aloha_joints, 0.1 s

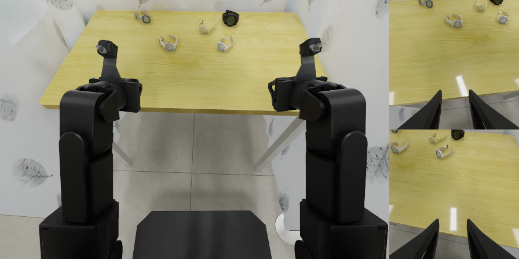R joints -6 6 2 -123 -8 1 71, 540 -190 115, 83 11 -54, 14 -99 1, 37. L joints 6 -5 -2 122 8 -2 -71, 542 187 113, 83 -11 -55, -14 -99 -1, 36. Torso joints 120. Base. Camera 219 24 443, 51 1 -86, 0 -100 -1
[0.113, -0.087, -0.030, 2.131, 0.140, -0.041, -1.247, 0.36, -0.111, 0.103, 0.036, -2.141, -0.146, 0.026, 1.247, 0.37, 0.120, 0.000, 0.000, 0.000]

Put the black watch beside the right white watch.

[0.113, -0.087, -0.030, 2.131, 0.140, -0.041, -1.247, 0.36, -0.111, 0.103, 0.036, -2.140, -0.146, 0.026, 1.247, 0.37, 0.120, 0.010, 0.003, 0.000]
